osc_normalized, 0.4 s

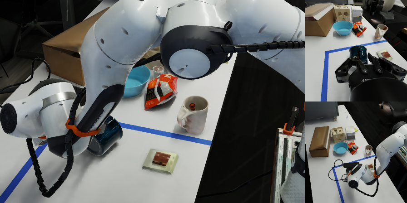R 598 -118 114, -28 -75 -60, -95 30 6, 38. Camera 170 766 920, 23 -77 -60, -96 -28 0

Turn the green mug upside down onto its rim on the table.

[0.000, 0.003, -0.006, -0.023, 0.016, -0.006, 0.10]
